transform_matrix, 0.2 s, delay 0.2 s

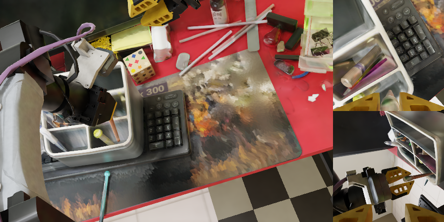R 364 105 296, -7 89 -45, -1 -45 -89, 22. L 283 228 187, 26 -27 -92, -65 -76 4, 12. Camera -110 45 735, 53 11 -84, -21 -94 -26
right matrix: 0.998 -0.010 -0.069 0.364 0.057 -0.449 0.892 0.105 -0.039 -0.894 -0.447 0.296; gripper: 0.022
left matrix: 0.709 -0.654 0.265 0.283 -0.595 -0.756 -0.273 0.228 0.379 0.036 -0.925 0.187; gripper: 0.012

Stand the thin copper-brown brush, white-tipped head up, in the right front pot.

right matrix: 0.998 -0.009 -0.069 0.364 0.057 -0.449 0.892 0.105 -0.039 -0.894 -0.447 0.296; gripper: 0.023
left matrix: 0.699 -0.647 0.303 0.283 -0.587 -0.762 -0.274 0.226 0.408 0.014 -0.913 0.177; gripper: 0.000
